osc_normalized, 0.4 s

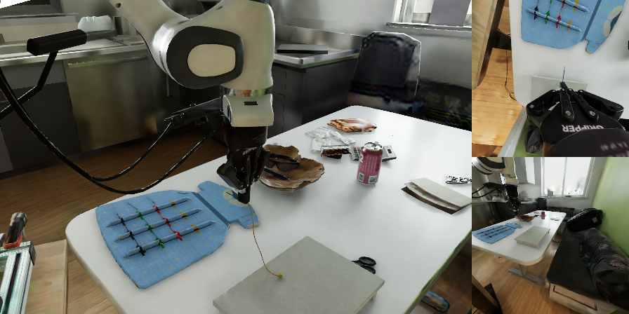R 500 33 204, -1 0 -100, 87 49 -1, 1. Camera 277 -510 572, 32 84 -44, 93 -36 0

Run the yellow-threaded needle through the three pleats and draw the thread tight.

[-0.088, 0.376, -0.573, -0.002, 0.002, -0.207, 1.00]
